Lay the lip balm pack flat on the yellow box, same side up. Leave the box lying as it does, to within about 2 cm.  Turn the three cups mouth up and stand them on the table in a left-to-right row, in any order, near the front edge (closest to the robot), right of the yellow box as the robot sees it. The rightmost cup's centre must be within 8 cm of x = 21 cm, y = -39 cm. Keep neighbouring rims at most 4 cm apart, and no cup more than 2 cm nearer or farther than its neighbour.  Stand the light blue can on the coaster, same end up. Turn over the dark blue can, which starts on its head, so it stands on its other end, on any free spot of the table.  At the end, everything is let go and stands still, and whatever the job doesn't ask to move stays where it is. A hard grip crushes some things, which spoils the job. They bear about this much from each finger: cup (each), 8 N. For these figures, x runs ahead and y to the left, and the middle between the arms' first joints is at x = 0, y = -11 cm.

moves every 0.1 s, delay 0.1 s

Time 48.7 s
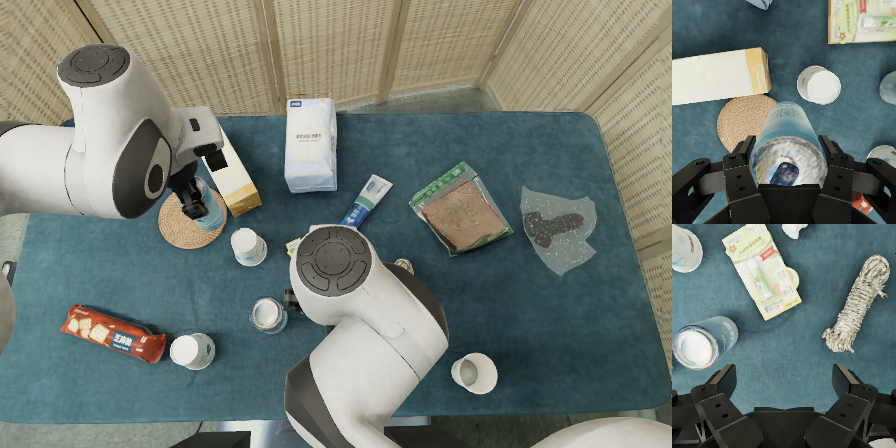C570 R498671275499600500600501499085e569550200 L438666324500600500540500408054e433553217

R468505502 L472511515
R468506501500498500500 L472513515
R468506502 L475517514
R469507503500498500500 L477520514
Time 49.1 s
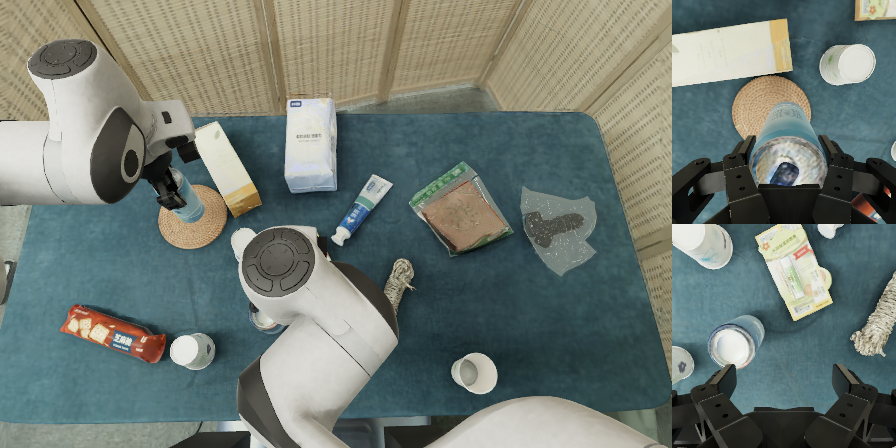C570 R485673275499600500600501502085e559550205 L426672330499600500540500408054e431555224

R471509503 L484523510
R476509502500498499500 L491522506
R481508502 L496519503
R489504501 L498509502
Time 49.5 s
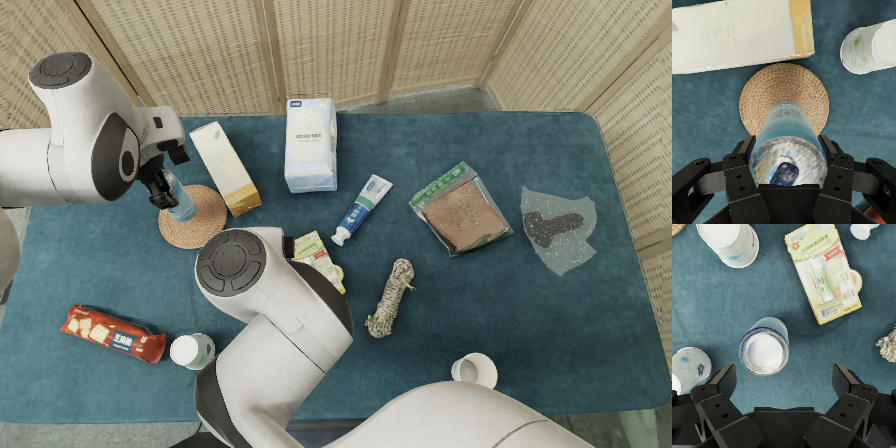C570 R475677275501600501600499504085e549550208 L421681333499600499540500408054e429558230

R494506501 L498508501
R496508501 L499508500
R495510501500499500500 L500512500
R494508501 L500510500
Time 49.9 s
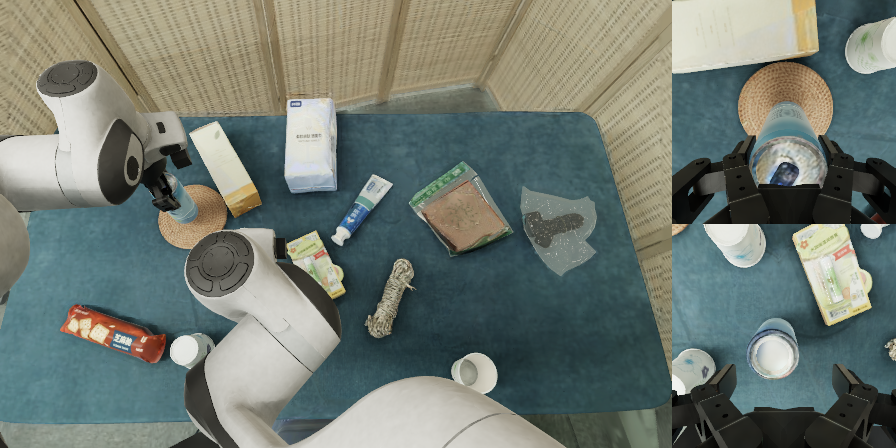C570 R473680275501600500600499505085e546551209 L421685333499600499540500408054e429560232

R494505501 L500507501
R495505501 L500506501
R495506500 L500508500
R495506501 L500508500
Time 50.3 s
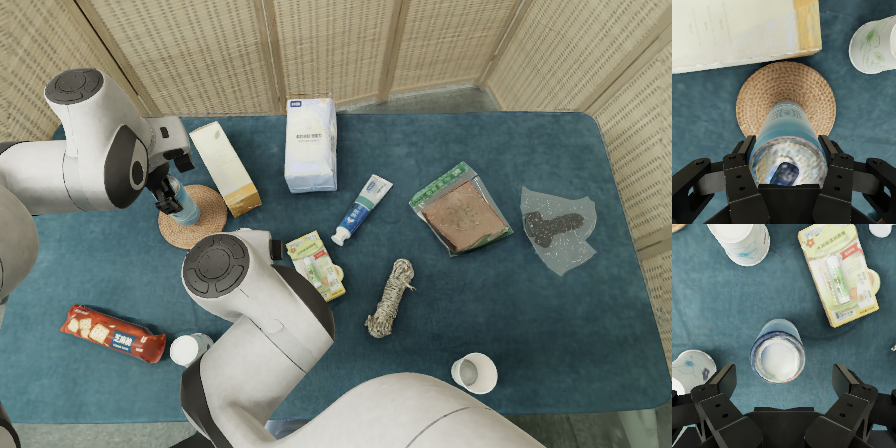C570 R472682275500600500600500505085e543551210 L420688333499600499540500408054e429561234

R496504501 L500504500
R498502501
hold
hold
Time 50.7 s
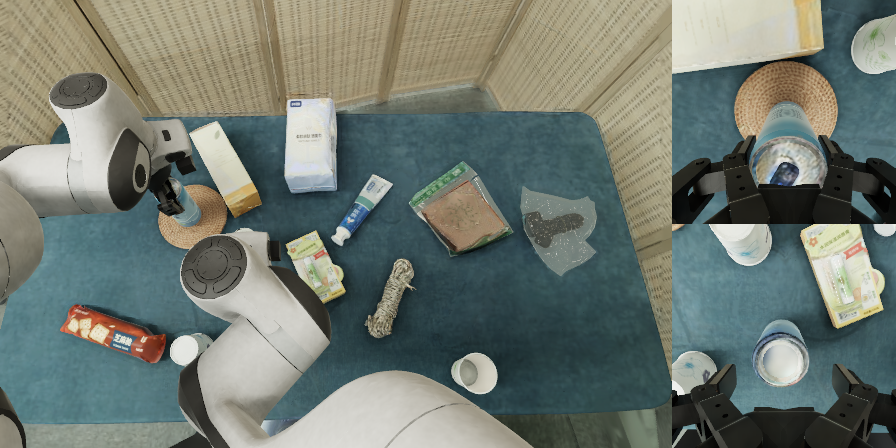C570 R471683276500600500600500505085e540552210 L421689333499600500540500408054e429561235

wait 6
R499513500500499500500 L500500500500500500526
R498527499 L500500500500500500526
R498534499 L500500500500500500526
R497530499 L500501499500500500520
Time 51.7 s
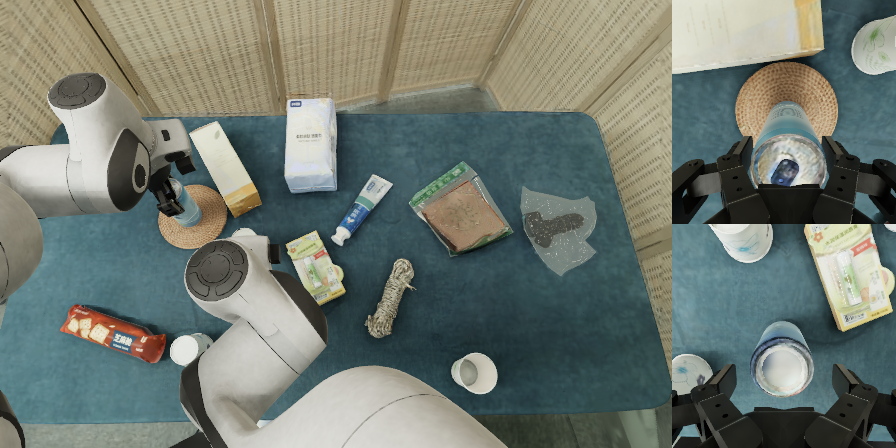C570 R471692275501600501600499506085e535553212 L420688333499600500540501408069e429561235

R498519499 L500502499499500500511
R499515500
R500509500 L500485501
R499504500 L500470500
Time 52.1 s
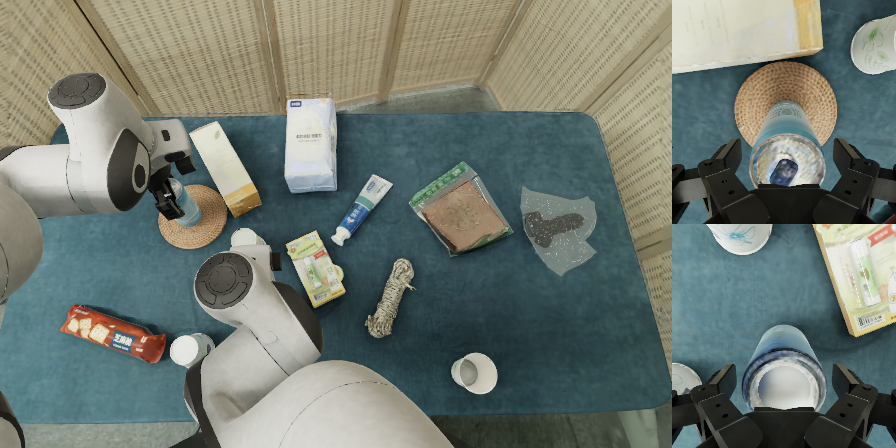C570 R470699275501600501600499506085e528556214 L421688333500600500540500408080e429560233

R499501499 L500460499
R500501500499500501460 L500469498
R501501500499500501460 L500482499
R501501500500500500460 L499487500
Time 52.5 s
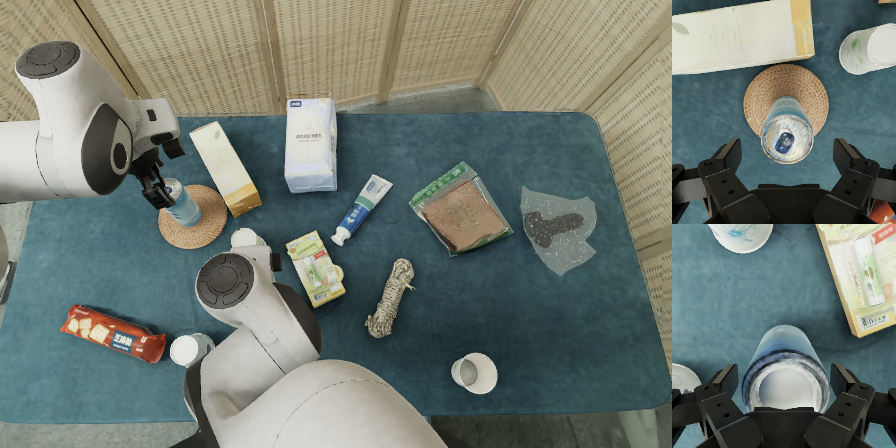C570 R470699275500600500600500506073e528556214 L421674333500600500540500408080e429557227

R500500499500500500460 L499483499
R499500498500500500460 L499481499
R500500499500500500460 L500483499
R500500499500500500460 L499491499
